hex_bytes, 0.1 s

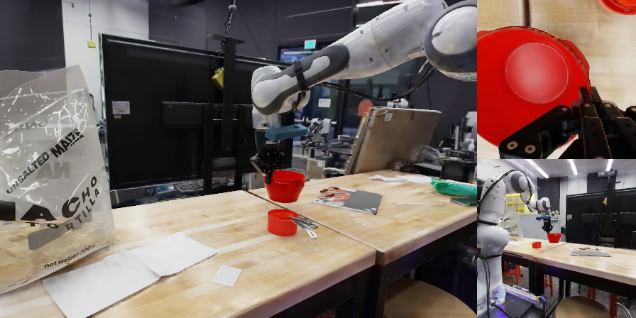R 108 216 870, 10 99 6, -83 12 -54, 4. Camera 330, 1 17 99, 100 -4 0

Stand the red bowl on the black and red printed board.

80F79D808800800800FFF
